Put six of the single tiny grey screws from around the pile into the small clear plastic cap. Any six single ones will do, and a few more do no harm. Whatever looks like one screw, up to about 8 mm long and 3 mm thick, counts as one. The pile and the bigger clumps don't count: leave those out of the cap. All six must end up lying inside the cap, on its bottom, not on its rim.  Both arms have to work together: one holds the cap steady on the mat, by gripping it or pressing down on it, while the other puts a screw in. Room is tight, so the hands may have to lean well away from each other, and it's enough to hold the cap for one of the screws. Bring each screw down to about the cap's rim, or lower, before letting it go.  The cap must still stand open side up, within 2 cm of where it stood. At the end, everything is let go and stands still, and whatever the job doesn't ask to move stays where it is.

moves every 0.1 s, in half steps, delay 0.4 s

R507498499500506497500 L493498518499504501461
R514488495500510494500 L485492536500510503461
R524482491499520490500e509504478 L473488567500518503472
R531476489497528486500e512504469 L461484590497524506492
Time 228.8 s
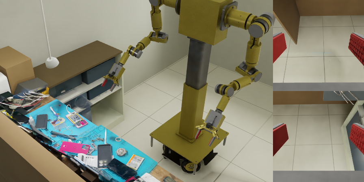C535 R446837736449569448428499569085e540776840 L599834589451568445427502568084e699776690 E500541

R544472485497534483500 L456484607498528507506
R551468481496542479500 L455482615498530507500
R558464477495546474500e529490409 L453480618498530510500
R561462477495548472500e510486412 L451480619500530508500
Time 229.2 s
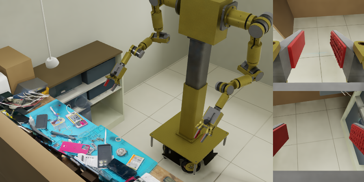C535 R451836737448574457440505580084e544776833 L592831602442565451435500576042e703776692 E500541

R558460477496548473500 L453482618498530507500
R558460477496550473500 L451480616497530508500
R563462479496550473500e467478431 L453480618498530507500
R557460481498548474500e443482447 L453480618498532507500e513498473
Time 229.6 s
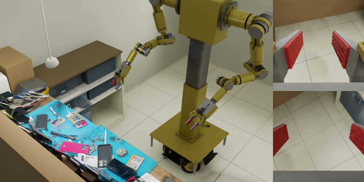C535 R464830734451583474476516596084e551774816 L581827627428561466455497589044e711775695 E500541

R551460478496548476500 L451478616498532510500e506498466
R553460480496548476500 L451478616497530508500
R555462483498548474500e444472454 L451480616497530508500
R553462483496548473500e446470461 L450476618498530510500
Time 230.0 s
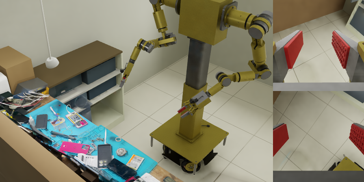C535 R478823731464593490519518596084e548769798 L570822653418555483477496597044e714774693 E500541

R548464481496544476500 L451478614497530508500
R544468485496542479500 L450476615497532508500e461504454
R537474487497534483500e471484484 L456478604498528507500e457504458
R529478489497526486500e473486490 L460480594498526507500
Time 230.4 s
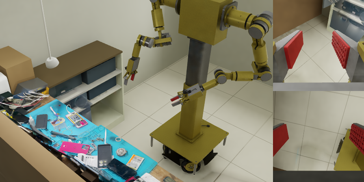C535 R492815727483599499558511581084e539763788 L559818678413549502500497600044e712774686 E500541

R514484495497518491500 L470484567497518506500
R509490497500512494500 L481490541499510504500
R504494499e483498502 L491494520
Re483504508 L497496506
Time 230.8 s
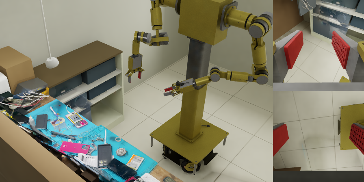C535 R501810724497600500578502563084e534758783 L551814698412544519520498598044e705775680 E500541

R493500501
R494500500
R496498501
hold
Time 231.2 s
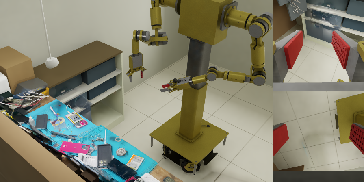C535 R503809724502600500583498556084e532757782 L547813706413543524526499596044e701775677 E500541

hold
hold
hold
hold
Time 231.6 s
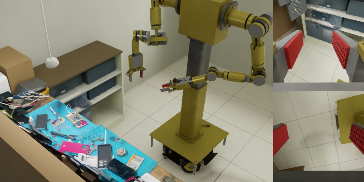C535 R503809724501600500583499556084e531757782 L547812706413542524526499596044e701775677 E500541

B505500502
B510501503
B515501503
B518502504
B519502504
B519503504
B519503505
B519503505
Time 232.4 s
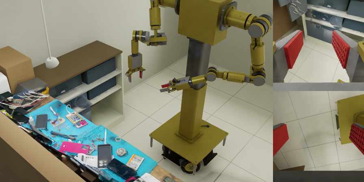C535 R501809721501600500583499556084e529757780 L545812704413542524526499597044e699775676 E500541

B519503505
B519503504
B519503504
B519502504
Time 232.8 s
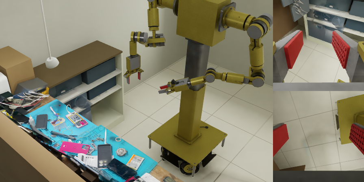C535 R498809717501600500582499557084e526757775 L543812699412542523525499597044e697775672 E500541

B519502505
B519502505
B519503505
B519503505
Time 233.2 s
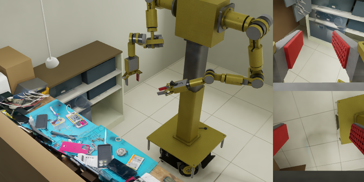C535 R495809712501600500582499558084e522757770 L540812695412542523525499597044e694775669 E500541

B519503504
B520503504
B520503504
B520503504
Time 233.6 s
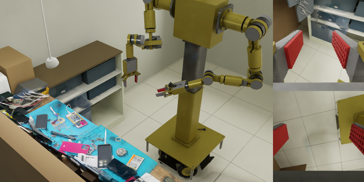C535 R493809707501600500581499558084e519757766 L538812690412542522524499597044e692775666 E500541

B519503505
B519503505
B519503505
B519503505
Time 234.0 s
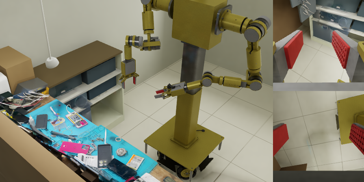C535 R490809701501600500581499559084e516757761 L535812685412542521523499597044e690775662 E500541

B519502504
B519502504
B519502505
B519503505
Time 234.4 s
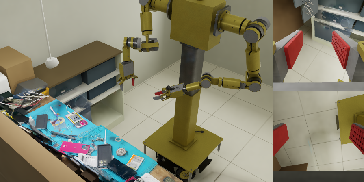C535 R487809696501600500580499560084e513757756 L533812681412542520522499598044e687775659 E500541

B519503505
B519503504
B519503504
B519503504
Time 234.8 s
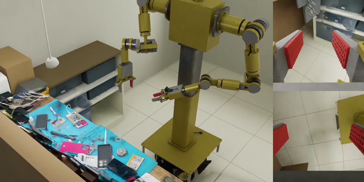C535 R485809691501600500580499560084e510757751 L530812676412542520521499598044e685775655 E500541

B519503505
B519503505
B519503505
B519502504
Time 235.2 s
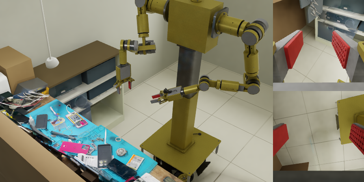C535 R483809687501600500579499561084e507757747 L528812672411542519521499598044e683775652 E500541

B519502504
B520502505
B520503505
B520503505
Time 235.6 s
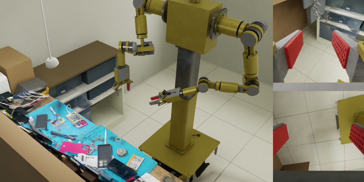C535 R480809681501600500579499562084e504757741 L526812666411542518520499598044e681775648 E500541

B519503504
B519503504
B519503504
B519503505
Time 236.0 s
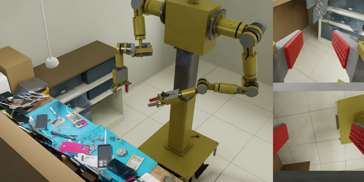C535 R478809677501600500578499562084e501757737 L523812662411542518519499598044e679775645 E500541

B519503505
B519502505
B519502504
B519502504
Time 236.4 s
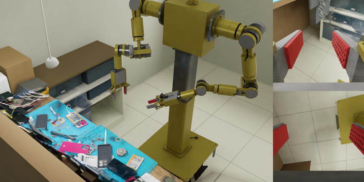C535 R475809671501600500578499563084e498757731 L521812657411542517518499598044e676775641 E500541

B519503504
B519503505
B519503505
B519503505
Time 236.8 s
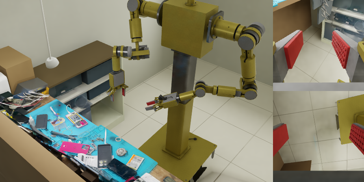C535 R473809666501600500577499564084e495757726 L519812652411542516517499598044e674775638 E500541

B520503504
B520503505
B520503505
B519502504
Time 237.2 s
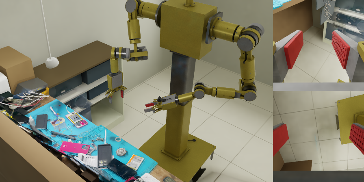C535 R471809661501600500577499564084e493757722 L517812648411542515517499599044e672775635 E500541

B519502504
B519502504
B519503505
B519503505
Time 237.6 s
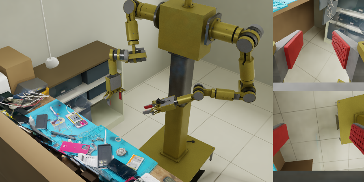C535 R468809655501600500576499565084e490757716 L514812642411542515516499599044e670775631 E500541

B519503505
B519503505
B519503504
B519503504
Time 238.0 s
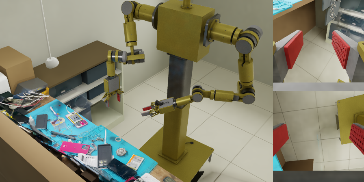C535 R466809650501600500576499565084e487757711 L512812638410542514515499599044e668775627 E500541

B519503504
B519502505
B520502505
B520502505
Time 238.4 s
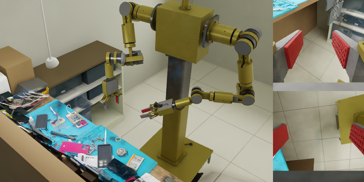C535 R464809645501600500575499566084e485757707 L510812633410542513514499599044e666775624 E500541

B520503504
B519503504
B519503504
B519503505
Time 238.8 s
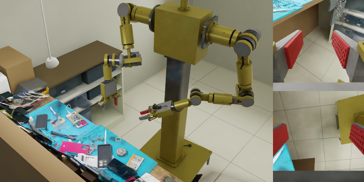C535 R461809639501600500575499567084e482757701 L508812628410542512513499599044e664775620 E500541

B519503505
B519502505
B519502504
B519502504
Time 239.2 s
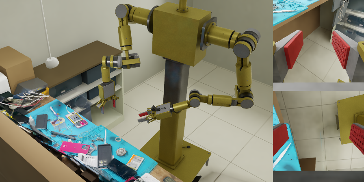C535 R460809635501600500574499567084e479757697 L506812623410542512513499599044e662775616 E500541

B519503504
B520503505
B520503505
B520503505
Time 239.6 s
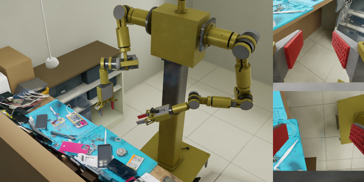C535 R458809630501600500574499568084e477757691 L504812619410542511512499599044e660775613 E500541

B519503504
B519502504
B519502504
B519502505
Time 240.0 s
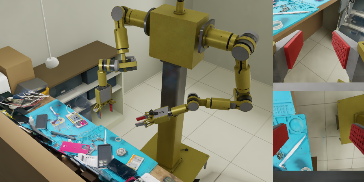C535 R455809623501600500573499568084e474757686 L502812613410542510511499599044e658775609 E500541

B519503505
B519503505
B519503505
B520503504
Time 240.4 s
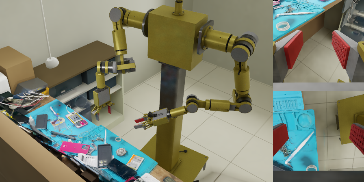C535 R453809619501600500572499569084e472757681 L500812609410542510510499599044e657775606 E500541

B520502504
B520502504
B519502504
B519503505
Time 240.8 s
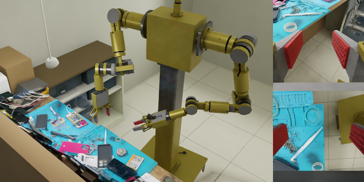C535 R451809613501600500572499570084e469757675 L498812603410542509509499600044e655775601 E500541

B519503505
B519503505
B519503504
B519503504
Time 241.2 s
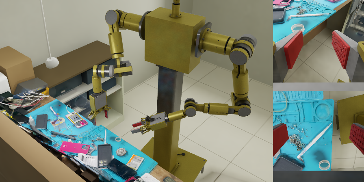C535 R449809608501600501571499570084e467757670 L496812598410542508509499600044e653775598 E500541

B519502504
B519502505
B520502505
B520503505
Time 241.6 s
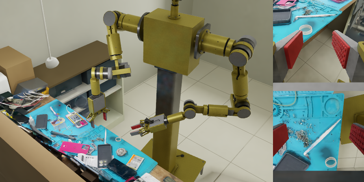C535 R448809602501600501571499571084e464757665 L495812593410542507508499600044e651775594 E500541

B520503505
B514502503
B509502502
hold
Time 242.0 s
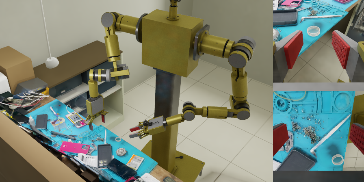C535 R446809597501600501570499571084e462757660 L493812589410542507507499600044e649775591 E500541

hold
hold
hold
hold
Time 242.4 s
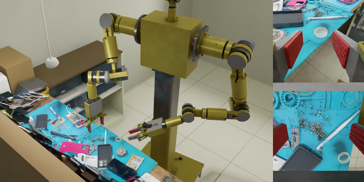C535 R445809593501600501570499572084e460757656 L492812585410542506506499600044e648775588 E500541

R503508489500486500460 L495504503
R506514480500470500460 L488508503
R509522469500448500460e446490496 L476512508
R512530455500430500460e428480491 L469514510
R504530457501432502477 L468514509
R507528458501438502491 L468512509497500499500e464506530
R506524475501464502500 L478510507e473506529
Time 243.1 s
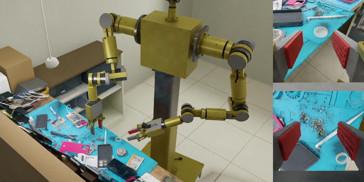C535 R447811588502600500550499586035e456755655 L490814586410543506506499600044e645776589 E500541

R501522490500486500500e464488499 L484506505
R501514497e467494504 L492504503
R494504501
hold
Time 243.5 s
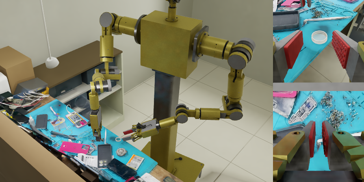C535 R449817581501600501511499599010e447752652 L483815587410542506507501600044e640777592 E500541

hold
R500502500
R500504500
R500504500
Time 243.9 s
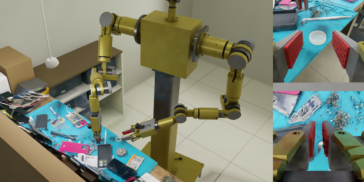C535 R449819580501600501507499600010e442750652 L482817588410543506506500600044e638777594 E500541

R500506500e475492502
R500506500e471490502
R494504501
R497504499
R500504500
R500504500e482494502
R500506500e477490500
